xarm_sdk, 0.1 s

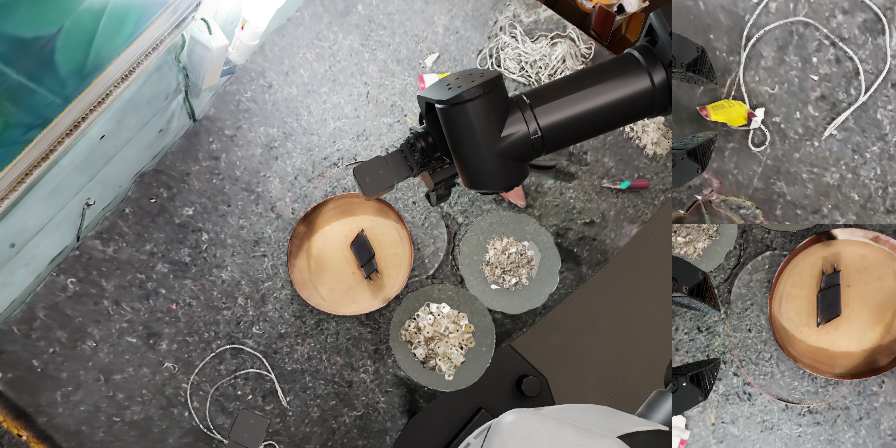R 367 -289 121, 0 0 -100, 94 -35 0, 45. L 263 265 32, 0 -1 -100, -94 -34 1, 45. Camera 303 -12 1103, 12 -13 -98, -73 -69 0
right.set_servo_cartesian([366.6, -289.3, 120.7, -179.9, -0.2, 69.6])
right.set_gripper_position(412)
left.set_servo_cartesian([262.7, 264.8, 32.5, 179.6, -0.4, -70.3])
left.set_gripper_position(413)

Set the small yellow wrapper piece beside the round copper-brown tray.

right.set_servo_cartesian([366.5, -289.3, 120.7, -179.9, -0.2, 69.6])
right.set_gripper_position(409)
left.set_servo_cartesian([264.2, 258.9, 21.9, 179.7, -0.4, -71.8])
left.set_gripper_position(408)
